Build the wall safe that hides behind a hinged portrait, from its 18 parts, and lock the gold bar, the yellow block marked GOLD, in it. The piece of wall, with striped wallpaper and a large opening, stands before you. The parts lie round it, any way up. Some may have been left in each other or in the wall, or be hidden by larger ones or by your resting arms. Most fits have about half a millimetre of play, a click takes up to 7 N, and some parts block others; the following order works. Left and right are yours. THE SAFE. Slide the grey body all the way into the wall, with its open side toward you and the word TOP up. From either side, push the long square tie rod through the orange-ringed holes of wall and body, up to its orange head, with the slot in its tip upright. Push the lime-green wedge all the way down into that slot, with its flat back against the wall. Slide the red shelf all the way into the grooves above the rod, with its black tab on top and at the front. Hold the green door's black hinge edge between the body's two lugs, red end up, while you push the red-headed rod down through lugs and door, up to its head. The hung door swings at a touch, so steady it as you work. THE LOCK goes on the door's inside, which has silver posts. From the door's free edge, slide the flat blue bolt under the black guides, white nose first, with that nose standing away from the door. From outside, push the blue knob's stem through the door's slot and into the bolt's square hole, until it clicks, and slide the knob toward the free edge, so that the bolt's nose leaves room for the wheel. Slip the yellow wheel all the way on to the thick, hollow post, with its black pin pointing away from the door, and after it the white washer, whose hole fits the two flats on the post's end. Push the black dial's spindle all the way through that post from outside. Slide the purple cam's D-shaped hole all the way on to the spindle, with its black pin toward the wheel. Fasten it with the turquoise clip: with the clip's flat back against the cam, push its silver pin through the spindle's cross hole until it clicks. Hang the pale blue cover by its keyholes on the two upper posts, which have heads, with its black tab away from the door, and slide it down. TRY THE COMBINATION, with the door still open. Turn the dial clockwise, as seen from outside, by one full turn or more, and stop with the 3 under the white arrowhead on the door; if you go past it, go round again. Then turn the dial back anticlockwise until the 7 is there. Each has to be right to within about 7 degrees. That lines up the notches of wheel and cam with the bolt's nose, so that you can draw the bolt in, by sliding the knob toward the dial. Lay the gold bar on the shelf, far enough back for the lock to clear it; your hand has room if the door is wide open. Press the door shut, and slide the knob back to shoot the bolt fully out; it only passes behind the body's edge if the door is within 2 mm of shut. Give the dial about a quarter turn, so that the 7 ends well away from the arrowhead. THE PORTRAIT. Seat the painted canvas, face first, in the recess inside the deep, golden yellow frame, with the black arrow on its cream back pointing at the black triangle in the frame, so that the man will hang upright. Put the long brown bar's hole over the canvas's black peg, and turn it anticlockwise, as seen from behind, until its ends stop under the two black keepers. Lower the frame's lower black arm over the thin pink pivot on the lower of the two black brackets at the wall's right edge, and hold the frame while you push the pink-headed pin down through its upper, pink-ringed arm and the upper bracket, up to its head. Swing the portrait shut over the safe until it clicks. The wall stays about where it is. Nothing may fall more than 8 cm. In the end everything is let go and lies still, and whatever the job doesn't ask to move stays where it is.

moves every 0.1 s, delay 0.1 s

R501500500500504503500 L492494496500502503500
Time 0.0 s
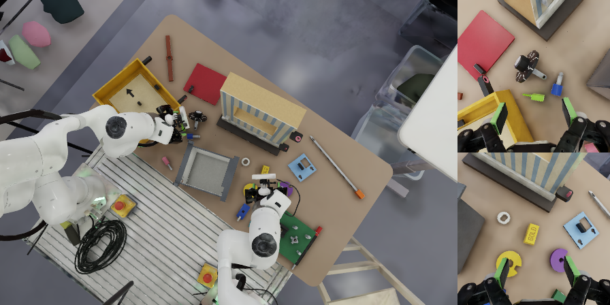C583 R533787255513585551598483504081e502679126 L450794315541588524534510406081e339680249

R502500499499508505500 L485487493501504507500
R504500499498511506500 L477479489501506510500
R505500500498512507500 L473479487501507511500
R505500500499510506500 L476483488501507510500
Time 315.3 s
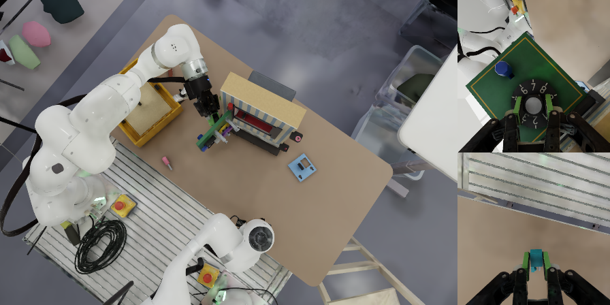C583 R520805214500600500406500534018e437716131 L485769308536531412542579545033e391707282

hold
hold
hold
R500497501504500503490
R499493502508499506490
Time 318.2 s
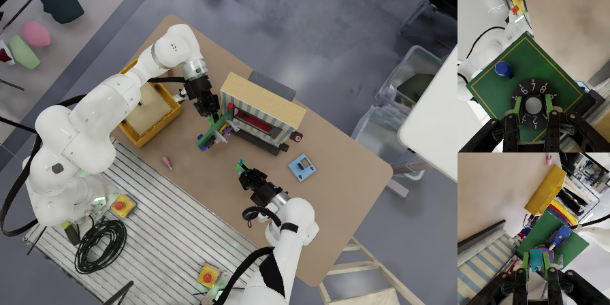C583 R506777273432525569442424471018e509682149 L485769308536531412542579545033e391707282

R489499524510498507490
R485499530513498510490
R488502527513498510490
R492502515508498505490
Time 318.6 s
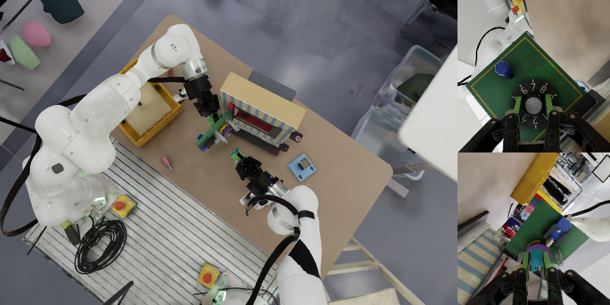C583 R502776283429504570453423457018e536689153 L485769308536531412542579545033e391707282

R489500512e512510508
R487497511
R484499512
R492501508
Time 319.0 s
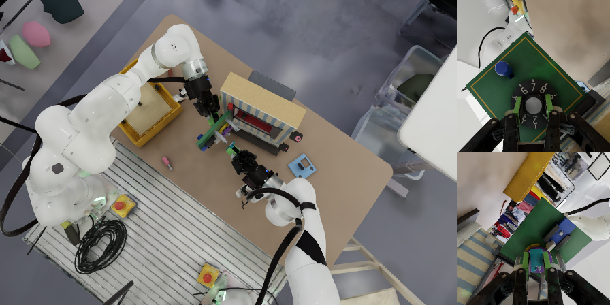C583 R497776288428500569455424453018e545695157 L485769308536531412542579545033e391707282

R496501506
R495500506
R492500507
R493500506
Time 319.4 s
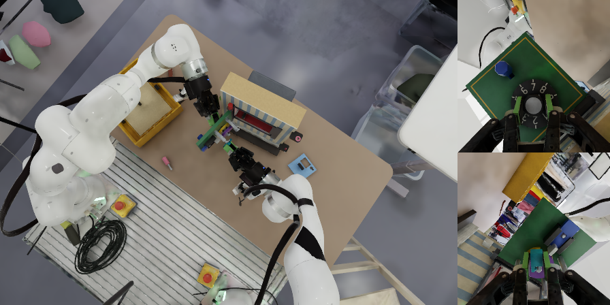C583 R495776291428499569456424453018e546696159 L485769308536531412542579545033e391707282

R495500506
R494500506
R494501506
R496501503
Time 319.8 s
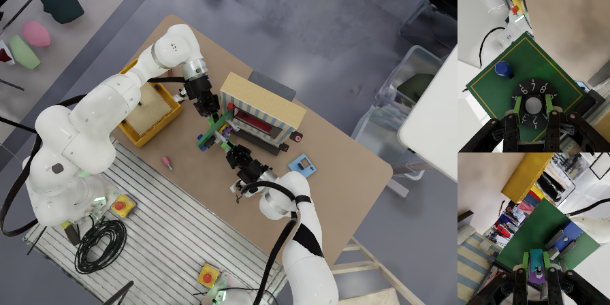C583 R492776293428499569456424453018e546697160 L485769308536531412542579545033e391707282

hold
hold
hold
hold
R500498502
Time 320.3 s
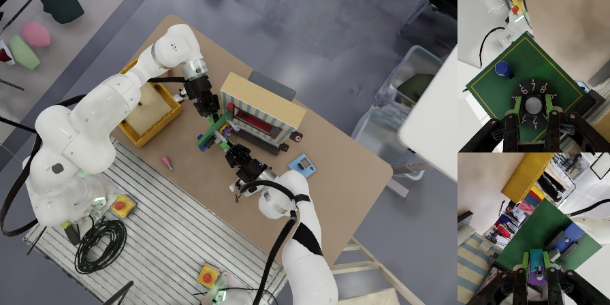C583 R492776293428499569455424453018e546697161 L485769308536531412542579545033e391707282

R501497503500498500490
R501498503
hold
hold
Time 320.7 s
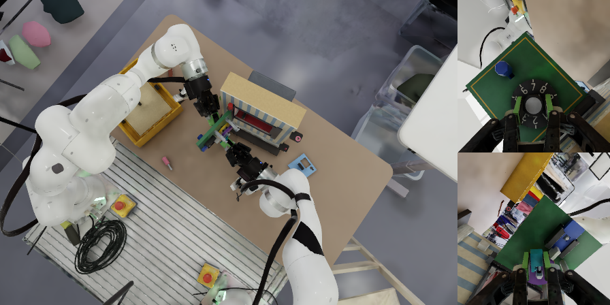C583 R492776294427500568456424452018e546698161 L485769308536531412542579545033e391707282

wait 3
R500500499
R501499500
R502498501
R503497502
R503496502
R502497502
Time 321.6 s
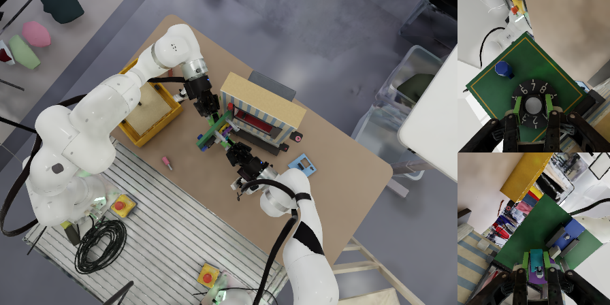C583 R493775295427499568456424452018e546698162 L485769308536531412542579545033e391707282

R502497502
R502498501
R501499501
R501499501
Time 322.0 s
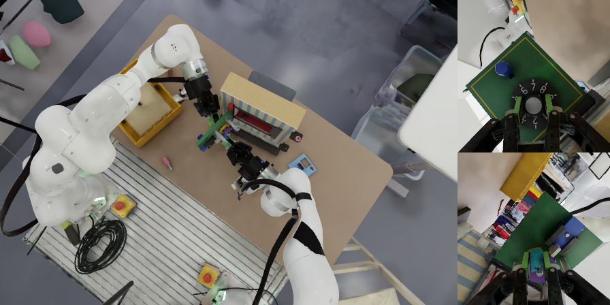C583 R493774295427499568456424452018e546698161 L485769308536531412542579545033e391707282

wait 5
R501498502
R503496503
R503496503
R502497502
R501498501
R502498501
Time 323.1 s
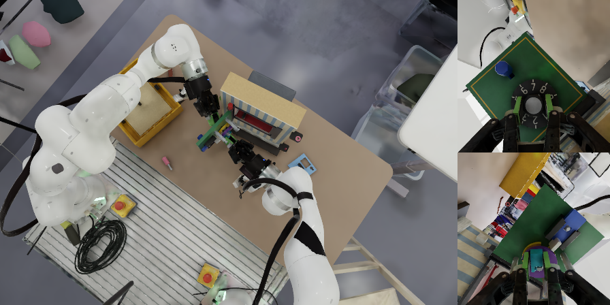C583 R495773297427499568456424452018e546698161 L485769308536531412542579545033e391707282

R502498502
R502497502
R502498502
R501498501
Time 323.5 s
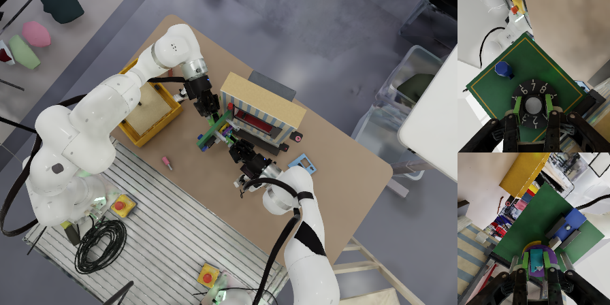C583 R495772297426500568456424452018e546698161 L485769308536531412542579545033e391707282

R501498501
R501498501
R501498501
R501498501
R501498501
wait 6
R500499501
R500500500
R500500500499500500514
R500500500499500500510
R500500500500500500510
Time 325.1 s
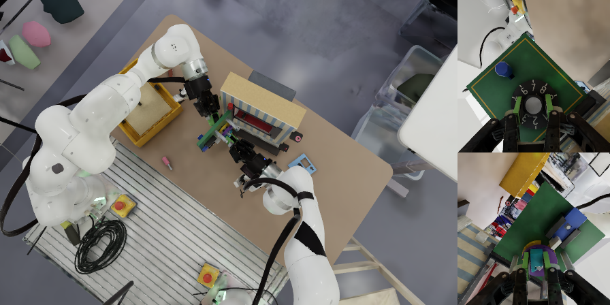C583 R496771298427499568457424452022e546698161 L485769308536531412542579545033e391707282

R497506497
R496509495
R498505498
R499502499
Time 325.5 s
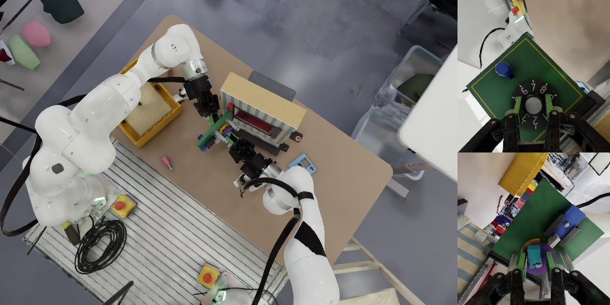C583 R496771297427499568457423452028e546697161 L485769308536532412542579545033e391707282

hold
hold
hold
hold
R505500495
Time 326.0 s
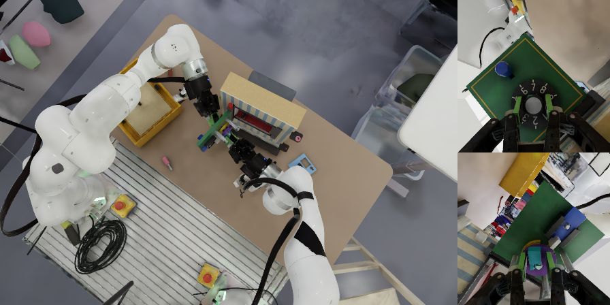C583 R495772297427500568456424452028e546697161 L485769308536531412542579545033e391707282

R510500491
R513499487
R511499488
R507499491
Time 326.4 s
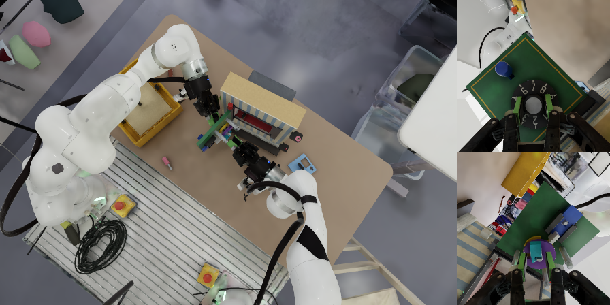C583 R499772294427500568456424453028e546696159 L485769308536531412542579545033e391707282

R506499493
R505499494
R505499494
R505498494
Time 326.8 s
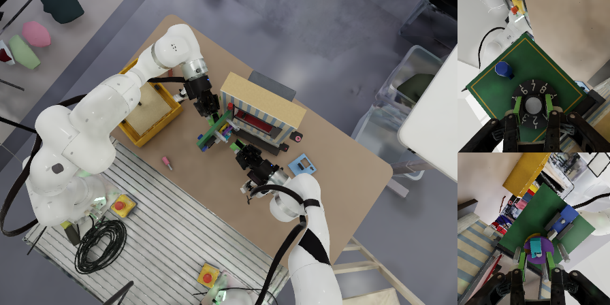C583 R502772292427500568456424453028e545695157 L485769308536531412542579545033e391707282

R506498493
R504499495
R501499497
hold
